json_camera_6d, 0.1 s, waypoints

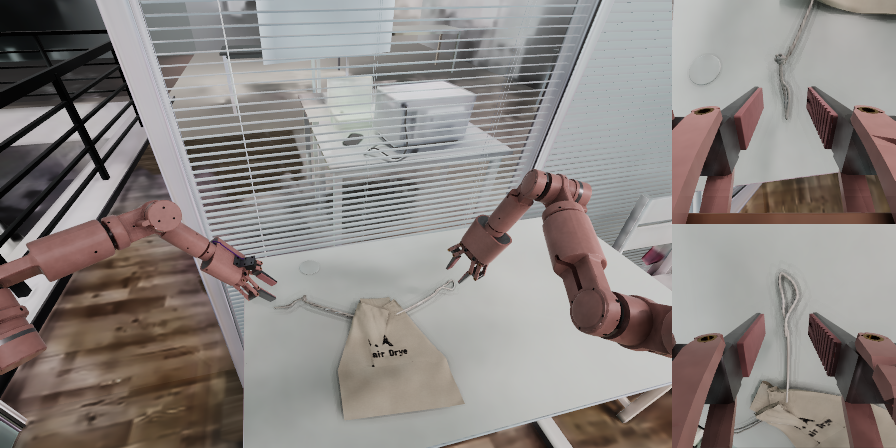R 323 129 855, -15 62 77, 51 72 -48, 39. L -168 168 819, 60 55 58, 7 69 -72, 39. Base. Camera 716, 0 -79 -61
{"right": {"position": [0.323, 0.129, 0.855], "rotation": [0.850, -0.321, 0.418, 0.507, 0.715, -0.481], "gripper": 0.039}, "left": {"position": [-0.168, 0.168, 0.819], "rotation": [0.798, -0.473, -0.374, 0.070, 0.689, -0.721], "gripper": 0.039}, "base": [0.000, 0.000, 0.000]}

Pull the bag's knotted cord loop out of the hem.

{"right": {"position": [0.324, 0.114, 0.838], "rotation": [0.849, -0.317, 0.423, 0.506, 0.717, -0.479], "gripper": 0.040}, "left": {"position": [-0.178, 0.155, 0.804], "rotation": [0.800, -0.472, -0.369, 0.072, 0.687, -0.723], "gripper": 0.040}, "base": [0.000, 0.000, -0.001]}
